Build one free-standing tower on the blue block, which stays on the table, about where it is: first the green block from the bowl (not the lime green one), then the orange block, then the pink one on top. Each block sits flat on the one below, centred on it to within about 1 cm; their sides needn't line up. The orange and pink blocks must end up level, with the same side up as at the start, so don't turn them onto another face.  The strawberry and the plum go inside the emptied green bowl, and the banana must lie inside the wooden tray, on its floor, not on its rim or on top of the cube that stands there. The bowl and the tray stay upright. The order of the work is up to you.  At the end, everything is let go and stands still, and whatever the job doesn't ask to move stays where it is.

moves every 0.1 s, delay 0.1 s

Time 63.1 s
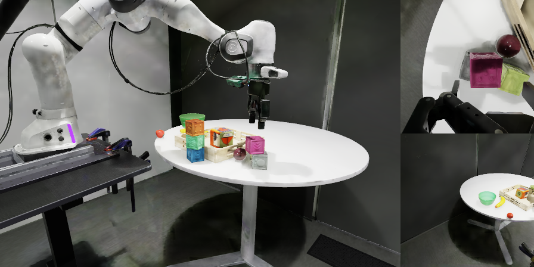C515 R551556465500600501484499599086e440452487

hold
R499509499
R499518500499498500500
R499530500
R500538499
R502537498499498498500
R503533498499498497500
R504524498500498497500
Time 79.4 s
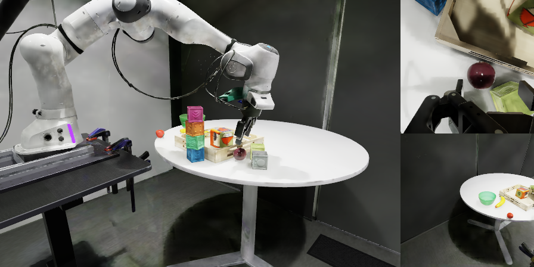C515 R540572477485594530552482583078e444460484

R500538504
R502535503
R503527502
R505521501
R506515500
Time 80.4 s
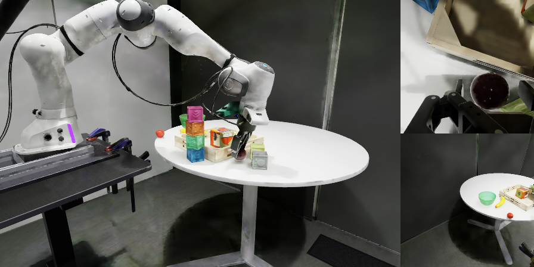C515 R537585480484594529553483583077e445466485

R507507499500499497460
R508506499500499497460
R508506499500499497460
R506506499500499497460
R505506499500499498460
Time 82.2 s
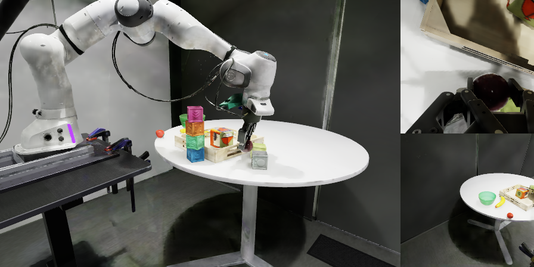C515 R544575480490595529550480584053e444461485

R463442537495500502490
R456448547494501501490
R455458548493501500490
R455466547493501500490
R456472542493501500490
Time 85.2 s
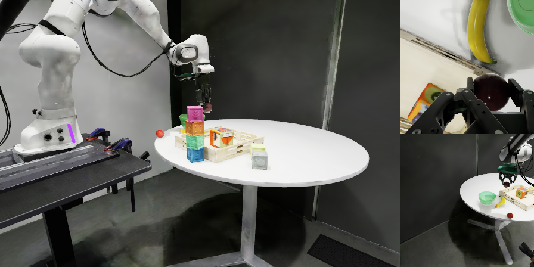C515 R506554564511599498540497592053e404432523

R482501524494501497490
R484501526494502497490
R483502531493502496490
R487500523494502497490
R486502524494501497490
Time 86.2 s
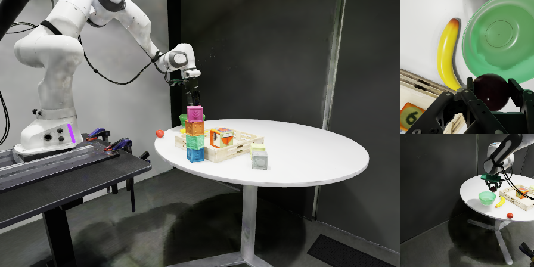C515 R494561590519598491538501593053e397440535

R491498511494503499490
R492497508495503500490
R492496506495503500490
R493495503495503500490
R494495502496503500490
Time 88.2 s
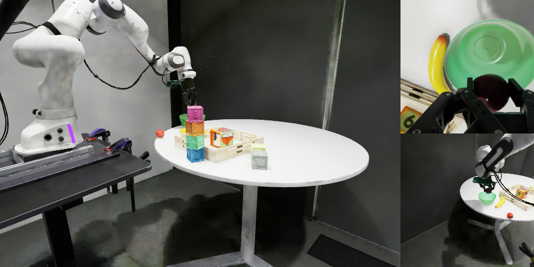C515 R490562599521597485540506592053e394446541

R498500498
R498501498
R498501498
hold
hold
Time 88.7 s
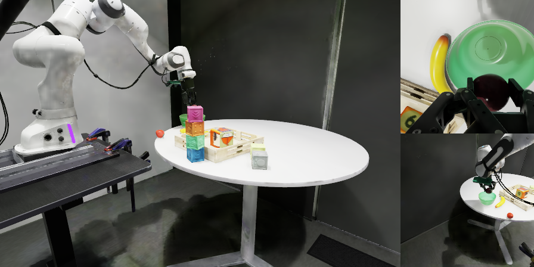C515 R489562598520597484540507591053e394445540

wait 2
R502500501
R502501501
R502501501
R503510501
R504518500
R505527500
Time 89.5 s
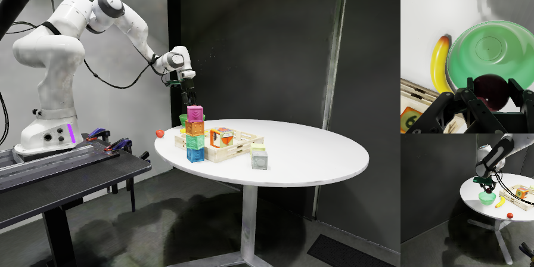C515 R489562598520597485540506592053e394445540

R506533501
R507537502500500499490
R508538503
R508537504
R508533506
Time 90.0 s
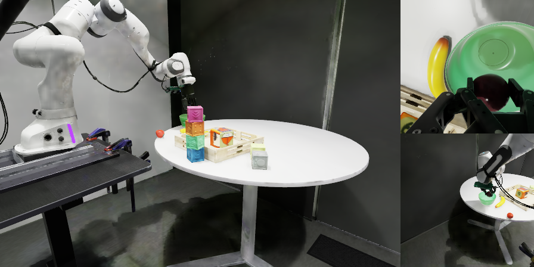C515 R489571596522596483539507592053e395449542

R508528507
R508524508
R508521509
R507520509
R506519509
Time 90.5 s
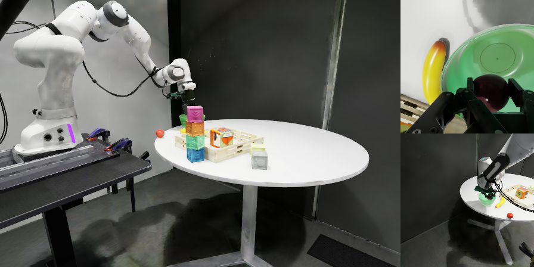C515 R490578595522596483538508592053e397453544

R506518509
R506519508
R506517508
R506515508
R505512509
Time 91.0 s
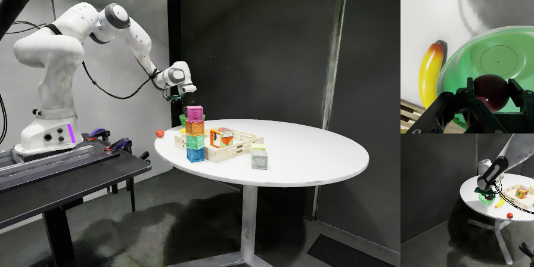C515 R491582595522596483538508592053e397456545

R505510509
R504509509
R504509508
R504509507
R504507504
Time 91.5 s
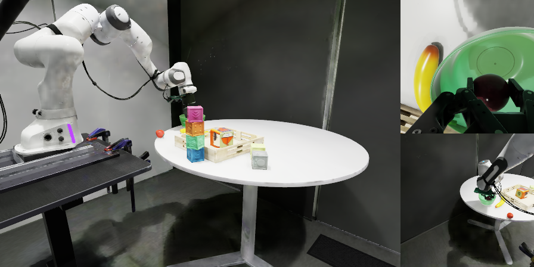C515 R491583597522596484539506592053e398457545

R502504502
hold
hold
R498497500
R498498499
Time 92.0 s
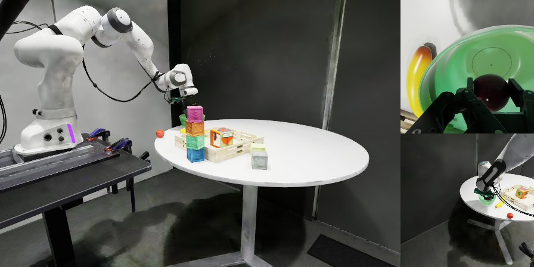C515 R493585598522596485540506592053e400459545

R498498498
R498498498
R498498498
R498498498
R498498498
R498498498
R498498499
R498498499
R499498499
R499498499
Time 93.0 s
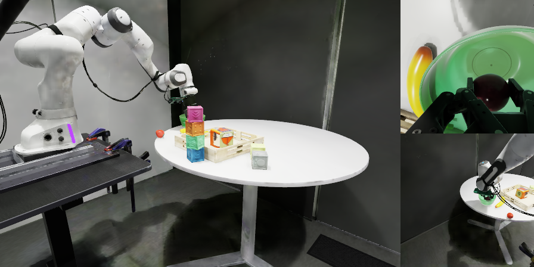C515 R492585598521596484540506591053e399459545

hold
hold
R499500498500500499514
R499500498500500499510
R499500499500500499510
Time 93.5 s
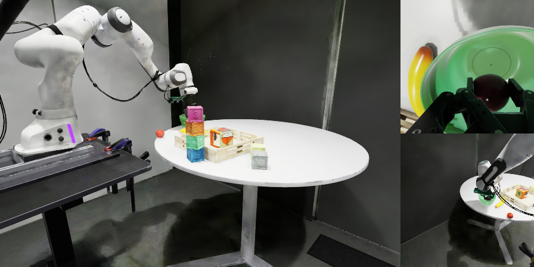C515 R492584598521597484540506591055e399459545

hold
hold
R503499500
R502490501
R500481502
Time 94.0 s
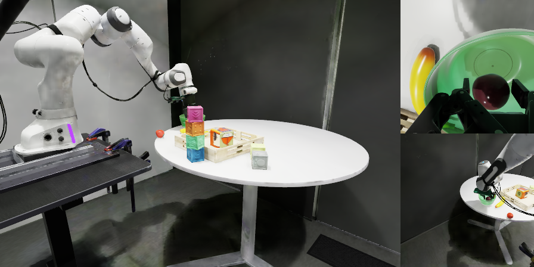C515 R492584597521596484540506591062e399458545

R497466502500499500500
R494455501500498501500
R489454496500496502500
R485457490499495503500
R480465483499493504500
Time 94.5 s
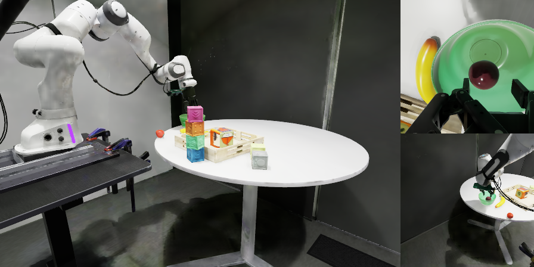C515 R491572599523596487539504592062e396451543

R476471478499492505500
R470477472499490505500
R466480468500488505500
R469483471501489504500
R468488469501488504517
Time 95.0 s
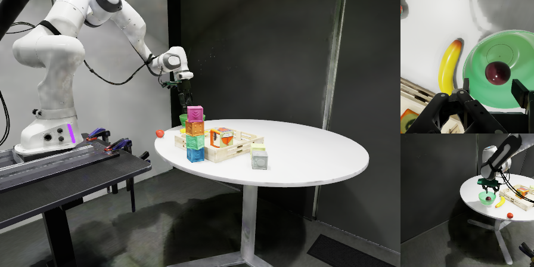C515 R483563592519598488531505595062e392438536

R467491467502487504517
R465493465502486505515
R473494474502489503505
R472496475503489504508
R471498476503488504508
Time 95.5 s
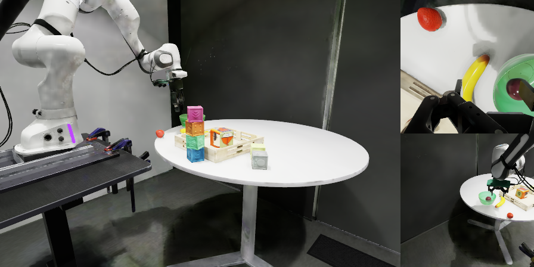C515 R472562580514599491519506598080e388427526

R468501472503487504507
R477499480503489503500
R477501479503490503500
R477503478504489503500
R476505476504489503500
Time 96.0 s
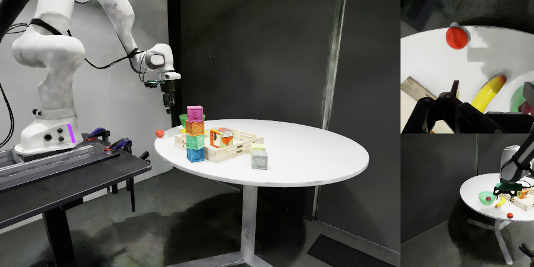C515 R460564570510599494508505600088e386421519

R482503480504491502500
R484503484503493502500
R488502489503494501500
R490503492503495501500
R493503494503495501500
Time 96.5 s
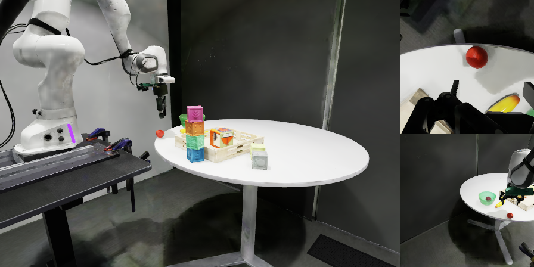C515 R452567561507600496499504600088e386418513

R496502496503496501500
R498501498503497500500
R500500499503497500500
R501500500503498500500
R501500500503498500500
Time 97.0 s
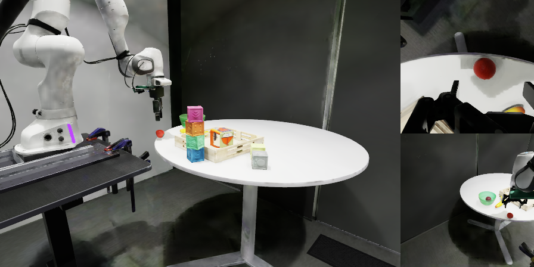C515 R447570557506600497495503600088e386417512

R502500500503498500500
R503498502503498500500
R505497504502498500500
R507496506
R508495507
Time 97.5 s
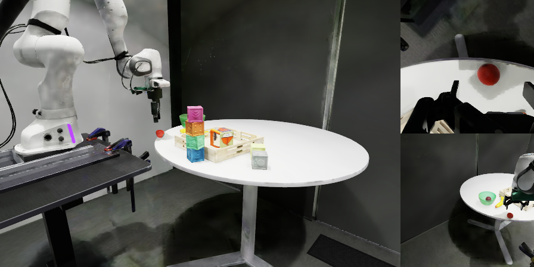C515 R445571555505600498494503600088e386417511

R508496507
R508496507
R508496506
R507497505
R505499504
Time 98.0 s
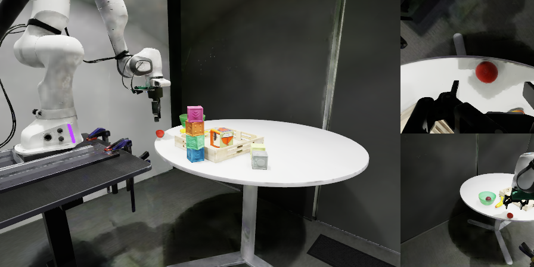C515 R447570556505600499493501600088e386417510

R502500503
hold
R500502500
R500502499
R500502499
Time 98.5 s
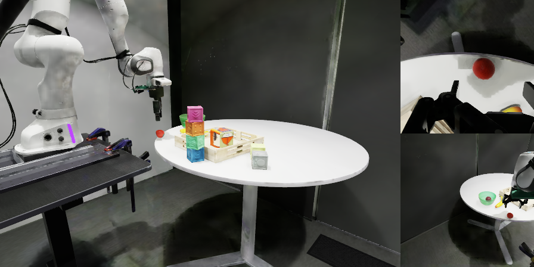C515 R447569557506600500493500600088e386417510

R500502499
R500502499
R500502499
hold
hold
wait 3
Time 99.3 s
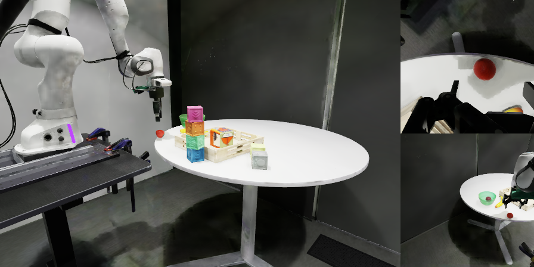C515 R448570557506600499493501600088e387417511

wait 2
R500509500501496501500
R501518500501492502500
R502529499501489502500
R505537499500488501500
R506537500500492500500
R506534501500495499500
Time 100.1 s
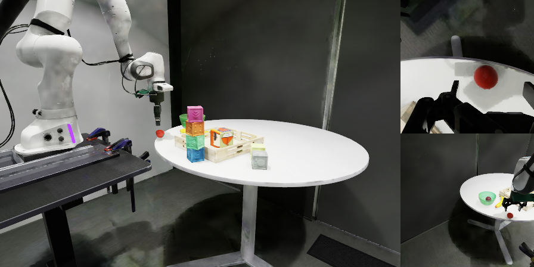C515 R446577557501600500484500599088e390420514

R506527503501497498500
R506520504501498498500
R505513503
R505509503
R505507502502499498500
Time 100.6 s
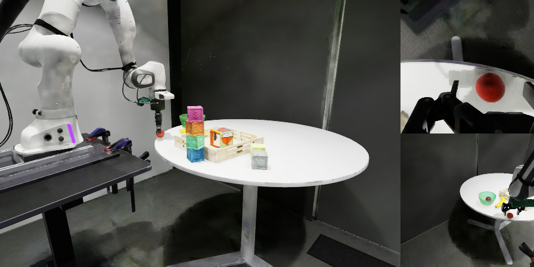C515 R447585557501600499481501598088e395426520

R505506502502499498500
R504504501502499498460
R504503501501499498460
R504501501501499498460
R504500501501499498460
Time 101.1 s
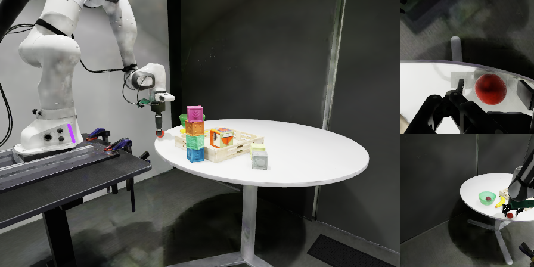C515 R447587557501600499481501598070e397427521

R503500501501499498460
R503500501501499498460
R502500500501499498460
R501501499501499498460
R500501499501500499460
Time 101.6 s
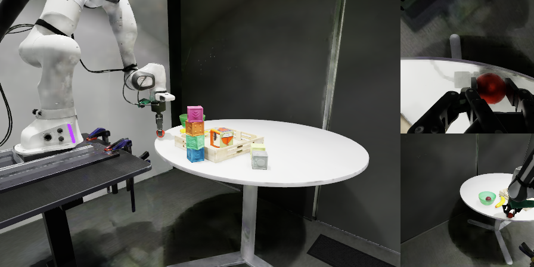C515 R448587558502600500481500598043e397427521

R499501498500500500460
R498501497
R498501497
R498501497
R498501497
R498493497
R498486497
R499476498
R500466501500502501490
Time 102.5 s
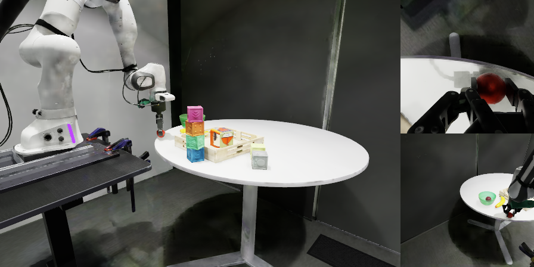C515 R448587557503600501481500598043e396427521

R505453509500504502490
R508445517500506503490
R516439529501510504490
R524437539501513505490
R532441546501515506490
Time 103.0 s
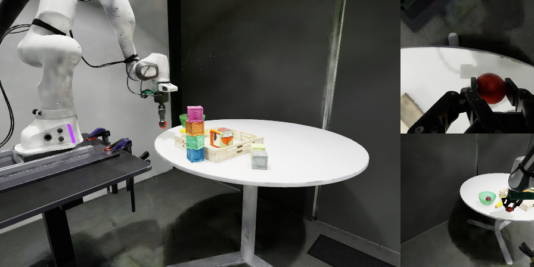C515 R452574562501600502486498599043e392421516

R538446550500516506490
R538459548499515506490
R537470545498515505490
R536480542498514505490
R527490530497511504490
